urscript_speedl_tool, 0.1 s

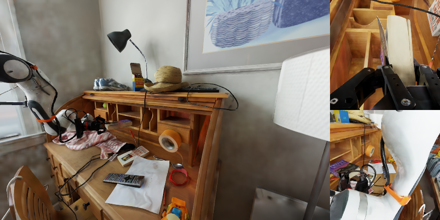R -406 261 734, 100 -1 -5, 1 100 -1, 30. Camera 435, 0 19 98, 100 -1 0

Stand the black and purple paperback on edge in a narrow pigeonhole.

speedl(in_tool([0.074, -0.013, -0.038, -0.13, -0.06, 0.16]), a=5)
rq_move(255)
